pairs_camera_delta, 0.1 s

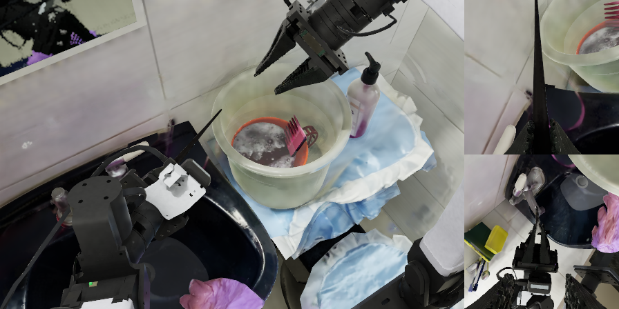R 55 -107 602, -70 56 44, 70 64 31, 38. L -92 24 650, 28 -56 78, 70 68 24, 13. Camera 825, 0 -50 -87

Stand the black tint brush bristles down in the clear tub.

R: position x=+0 y=+2 z=+0 rotation rx=-0.5 ry=+0.2 rz=-0.4 grip=+1 | L: position x=+12 y=-28 z=-25 rotation rx=+7.8 ry=+2.4 rz=+5.1 grip=-13
